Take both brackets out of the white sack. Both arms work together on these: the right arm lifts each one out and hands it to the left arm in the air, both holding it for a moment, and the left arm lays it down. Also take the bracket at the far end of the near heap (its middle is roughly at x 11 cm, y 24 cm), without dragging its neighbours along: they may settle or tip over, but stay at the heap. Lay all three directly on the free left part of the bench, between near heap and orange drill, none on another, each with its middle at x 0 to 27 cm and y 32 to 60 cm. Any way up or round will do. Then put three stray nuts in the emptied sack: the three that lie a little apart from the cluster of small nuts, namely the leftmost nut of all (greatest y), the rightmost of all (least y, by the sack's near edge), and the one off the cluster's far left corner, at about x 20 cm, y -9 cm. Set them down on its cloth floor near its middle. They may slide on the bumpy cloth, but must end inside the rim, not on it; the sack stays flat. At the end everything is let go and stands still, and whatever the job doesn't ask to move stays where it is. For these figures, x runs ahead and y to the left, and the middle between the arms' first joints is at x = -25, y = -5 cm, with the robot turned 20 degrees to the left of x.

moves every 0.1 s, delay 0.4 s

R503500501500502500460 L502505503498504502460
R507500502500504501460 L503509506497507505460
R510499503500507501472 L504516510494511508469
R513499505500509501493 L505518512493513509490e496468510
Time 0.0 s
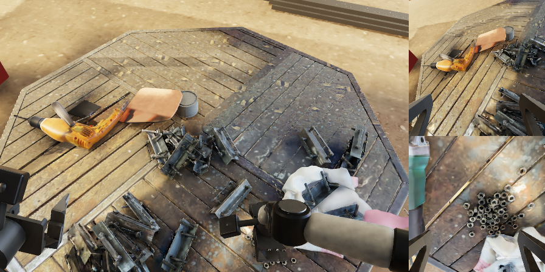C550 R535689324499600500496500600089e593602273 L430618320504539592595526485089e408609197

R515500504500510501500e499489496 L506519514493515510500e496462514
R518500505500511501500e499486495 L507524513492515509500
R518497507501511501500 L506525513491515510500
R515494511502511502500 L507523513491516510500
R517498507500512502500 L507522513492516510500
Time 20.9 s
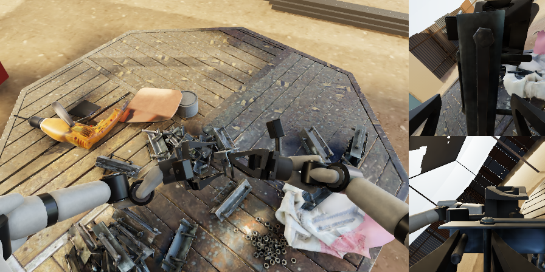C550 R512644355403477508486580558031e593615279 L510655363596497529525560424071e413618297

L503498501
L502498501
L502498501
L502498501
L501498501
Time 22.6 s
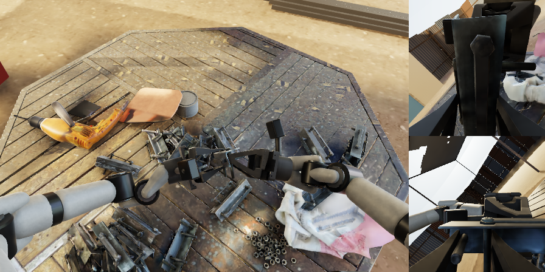C550 R512644355403477508486581557031e593615279 L513654363596496529525560424038e415618298

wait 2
R500500500501500500516
R500500500501500500516
R500500500501500500515
L500496500
R500502500 L500496500
R500502500 L500497499
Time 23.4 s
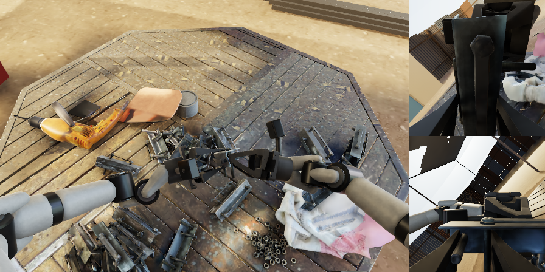C550 R512644355403477508486580558037e593615279 L513655363596497529525560424038e415618298

L500498499
R512505499 L487498496
R525507498 L475499492
R534512499499501496500 L463503496501499504490
R538517499498502492500 L459507502501497508490
R532517496498501491500 L462502504501497508490
R527515498499501489500 L465498509502497510490
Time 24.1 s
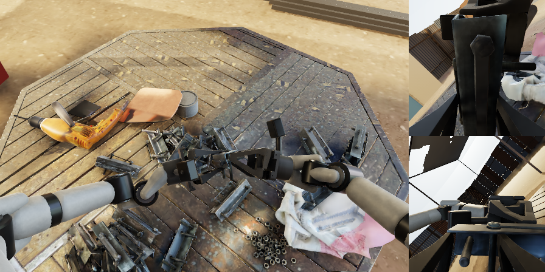C550 R514643355403476506484579559045e594615278 L511655362596496528525560424038e413618297

R523515499499501487500 L465502511501496512490
R520513500499501487500 L467503514501495512490
R520512501500501487500 L465504515501494512490
R521514501500502485500 L464505516501494513490
R520514500499502487500 L465505515501494512490
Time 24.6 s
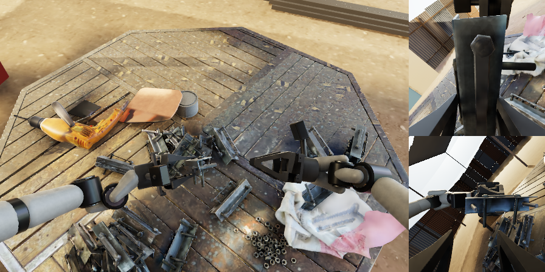C550 R528649355401489508495580560046e595611275 L494659361595511530517562424038e406611291

R521513500499502487500 L463505516501494513490
R522515500499502485500 L462506515501494514490
R521514500500502486500 L464504515502495513490
R521513501500502487500 L463504515502495513490
R522515500499502486500 L462506515501494514490
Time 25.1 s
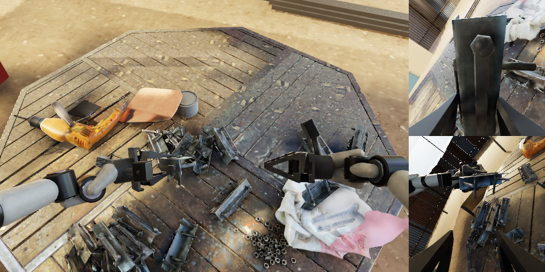C550 R536653356401509509513578561046e596606273 L479663365589529536509564424038e403604286

R521514500499502486500 L463505515501494513490
R521514501500502487500 L462506515502494513490
R522516500500502486500 L461508514502495514490
R522517499499502486500 L461509513501495513490
R522516499499502487500 L460509514501494513490
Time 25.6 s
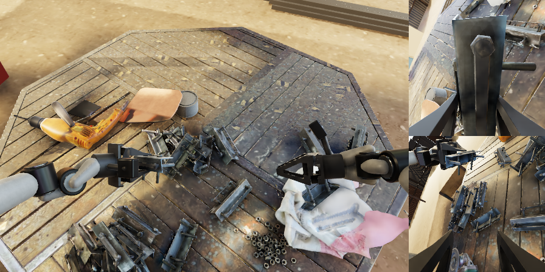C550 R545659356406531511531572562046e596603272 L464668369578548540500565424037e402599283

R521517500499502487500 L460510514502494513490
R523519499499503486500 L460511513502495513490
R522519499499502486500 L460513513501495513490
R522520497499502487500 L461514512501495513490
R520521498499502487500 L464515511501495512490
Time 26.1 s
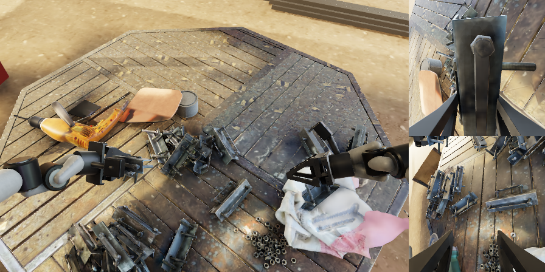C550 R553665357414550513546562563046e596601271 L448674373564563545490564424037e402597282

R514515497499502492500 L478509508501496507490
R514514497499501492500 L477511507501496507490
R518518498499501489500 L471514509501497509490
R521522498499502486500 L462518511502495511490
R514515497499502491500 L474510509502496507490
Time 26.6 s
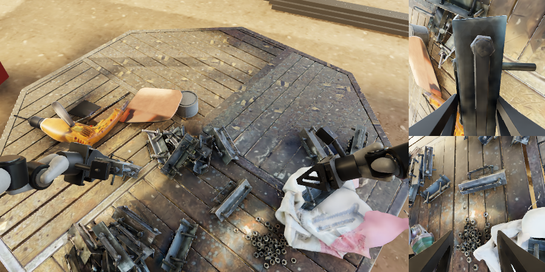C550 R562672358427567516560550563046e596600271 L431682377547574548483561423037e403597283

R512515497499501492500 L479509509502497507490
R516518498499501489500 L474513511502497509490
R519522497499502487500 L466518512502495510490
R511516497498501492500 L476510509502496506465
R512515497498501492500 L484514508502497505469
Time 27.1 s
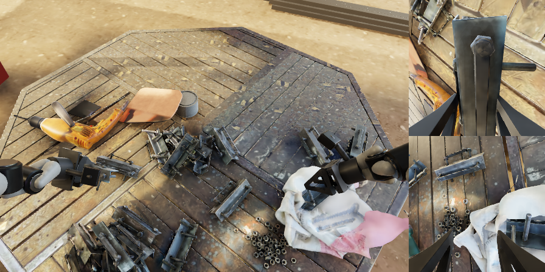C550 R569678359439577518568539562046e596601271 L419690378535580549477558422037e403600285

R514517497499501490500 L485517511503498505469
R517519497499502489500 L484522509502497505469
R513516496499501492500 L485518506502497504490
R509513496499501494500 L491514505502498502490
R510513496499501494500 L494508508503498501490
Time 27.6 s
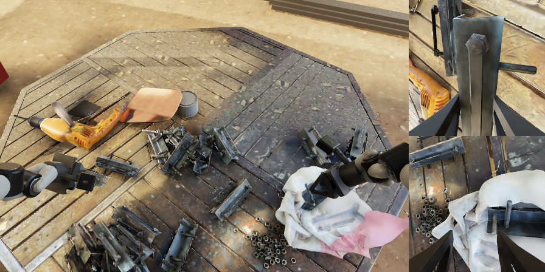C550 R576685360454587520575525562046e595602272 L409700381523583551473556421032e405606288

R508513495498501495500 L495506507
R506512495498501496500 L496506506
R507511495498501496500 L495503506
R507510494498501497500 L496504503
R506510494498501497500 L497505502
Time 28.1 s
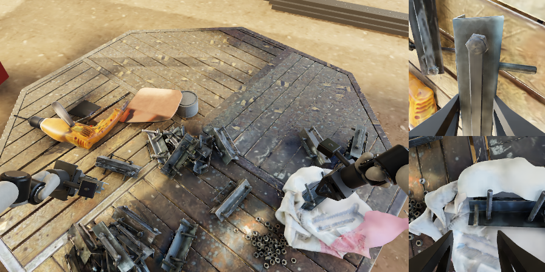C550 R580688361463590522577516562046e595602273 L406709381520584551473554421032e407612291

R506510494498501497500 L496507501
R506510495498501497500 L496508499
R505509495498501497500 L497510498
R505509494498501498500 L497509497
R504508494 L498509496
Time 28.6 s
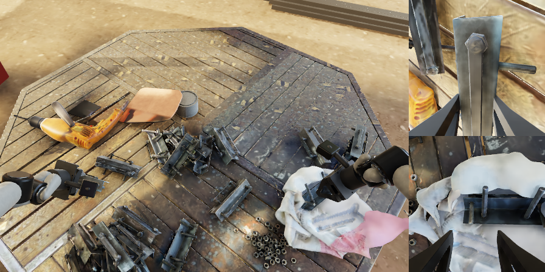C550 R582690361468592522578513561046e595603273 L405710383519582553473557422032e408614293

R504507495 L498508495
R504506495 L498508496
R503506495 L498508496
R502505496 L498508495
R502503497 L498508495
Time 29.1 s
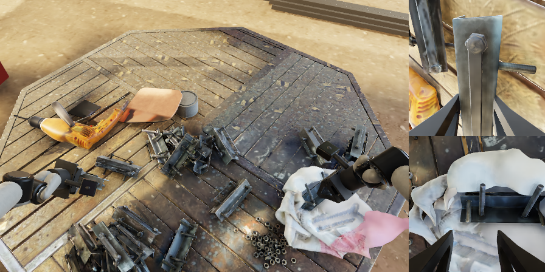C550 R582691361469592522578511561046e595603274 L405710384519581555474558423032e409615293

R501502499 L498507495
L498507495
L498507495
L498508495
L498507495
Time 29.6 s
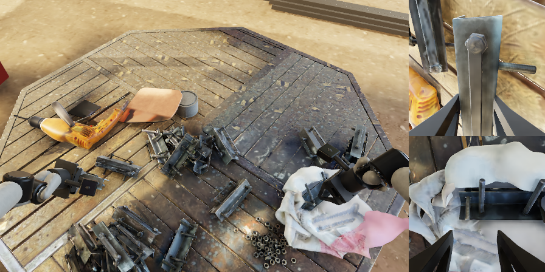C550 R583692360470593521579512561046e595604274 L405710384519581555474558423032e409615293

R497509502 L499504497498500501523
R494517504 L499501499498500501523
R490522504 L499501499498500501522
R490520506 L499496503501500501506
R492516506 L496490501
R493513507 L495486497
R494510508 L491475494
R494509508 L486467493502498501500
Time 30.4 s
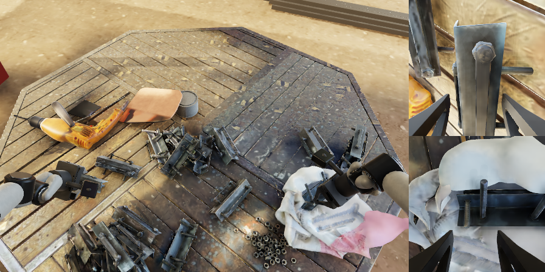C550 R581699360470593520579512560046e594608276 L406712383519583553473556422053e409615293

R495507506 L490460494502498501500
R495505506 L495460496503498501500
R497504506 L498463498502498501500
R497502506 L496473499
R497501505 L496477501
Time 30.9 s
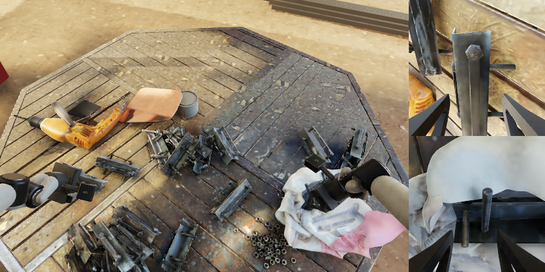C550 R579707361471594519579512560046e593613279 L406706378520584551472555421054e406609289

R498500506 L499480501
R498500506 L500481502
R497500505 L499482503
R497500505 L497485502
R499500505 L497487502
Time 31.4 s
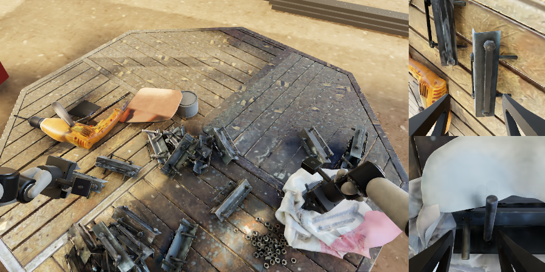C550 R578709362471594519579513560046e593615280 L407695375519584551472555421054e403599283

R499499505 L497488502
R498498504 L497488502
R498499504 L497488502
R498499504 L497488503
R498499504 L496490503
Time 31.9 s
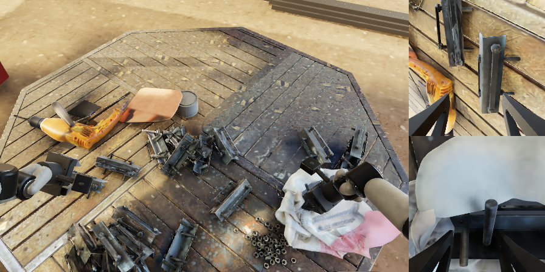C550 R578711362471594519579512560046e592616280 L409691375519583552472555421054e402596281

R498498504 L495493502
R499498504 L495494502
R499498504 L496494502
R499498504 L497494503
R498498503 L499497502
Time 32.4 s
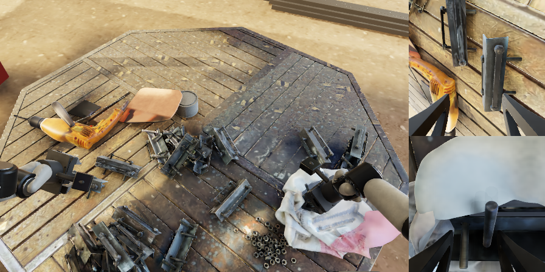C550 R578711362471594520579512560046e592616280 L410688375519583552472555421054e402595281

R499498502
hold
hold
R499499501500499500460 L500499500501500500518
R499500500500499500460 L499499500501500500518
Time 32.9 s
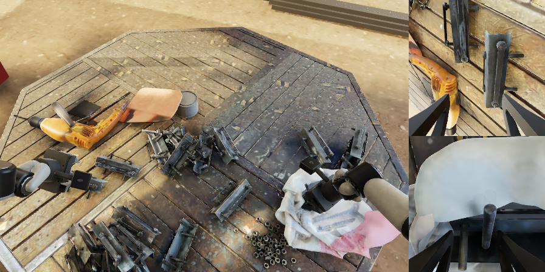C550 R577711363470593520579512560046e592617281 L409687375518583553473556422054e402594280

R500500500500499500469 L500500500500500500512
R500500500500500500472
R500500500500500500472
R500500499500500500472
hold
R502494496 L506498499498500498500
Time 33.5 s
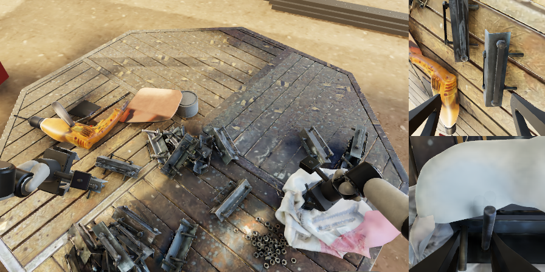C550 R577711363470593521579512561029e592616280 L408687375518583553473556422071e402594280

R504487492 L511495498495499495500
R507484487 L519491498493498493500
R511481487 L525488499492498491500
R511478489 L528486499491498490500
R510476492 L528486499490497490500
R507472496 L530486497490498490500
R505470498 L530486498490498490500
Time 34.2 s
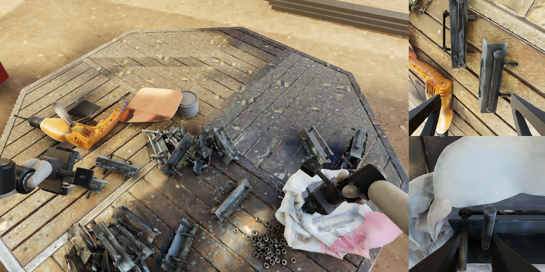C550 R577708359469593519578513561029e594613278 L413686374522586547479551417071e402593280

R500465498503499500490 L528487499491497490500
R496461498504499500490 L527488499491497491500
R497470498503499500490 L520492499494499494500
R490478502509496501490 L521490499493499493500
R481484502514493503490 L525489498491497491500
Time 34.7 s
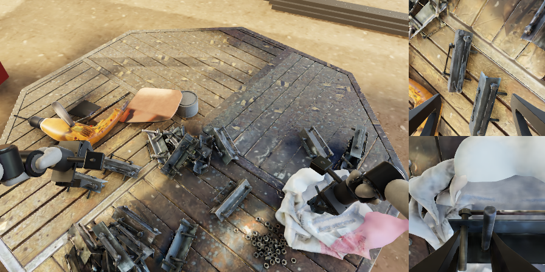C550 R580698355469593520578512562029e596605272 L425680372535588533492538408071e403591280

R473484502517492505490 L530487498490497490500
R476486501516492504490 L532487498490498490500
R478485502517492504490 L531488498489498490500
R477484502517492504490 L531488497489497490500
R476486502517492503490 L532489497490497490500
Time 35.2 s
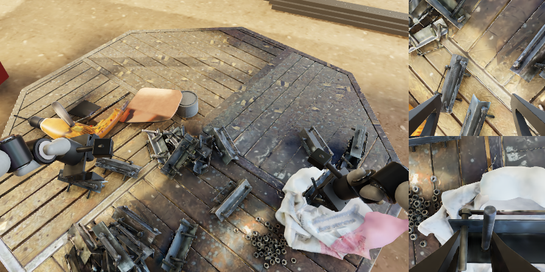C550 R572687354463588531572506570029e597597266 L435675371546586522502524403071e404590281

R475486502517492503490 L533491496490497490500
R474487502517491504490 L534490496489498490500
R474489501517491504490 L535491495489498490500
R474491501517492504490 L536493495489497490500
R472492500517492505490 L536495494489497489500
